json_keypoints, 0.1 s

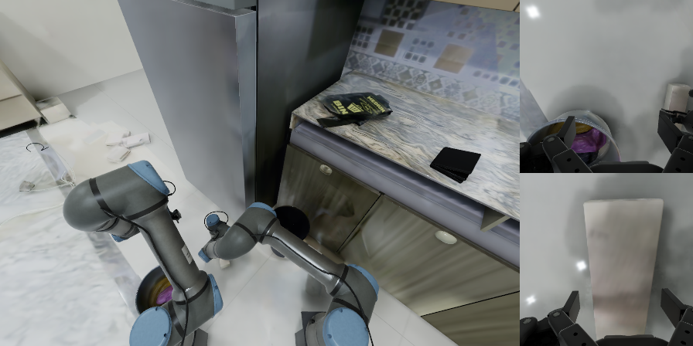R 477 210 -842, -19 -8 -98, 35 -94 0, 88. L 501 468 -544, 0 0 -100, 42 -91 0, 88. Camera -55 -16 535, 66 -1 -75, 0 -100 2
{"right": {"points": [500.6, 219.6, -724.6, 458.3, 260.4, -842.2, 496.2, 159.8, -841.7]}, "left": {"points": [501.2, 467.4, -423.7, 523.6, 419.1, -543.9, 478.2, 516.7, -543.5]}}

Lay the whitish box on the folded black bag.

{"right": {"points": [500.7, 219.7, -727.6, 458.3, 260.5, -845.2, 496.2, 159.8, -844.6]}, "left": {"points": [501.1, 467.4, -423.6, 523.6, 419.1, -543.8, 478.2, 516.6, -543.3]}}
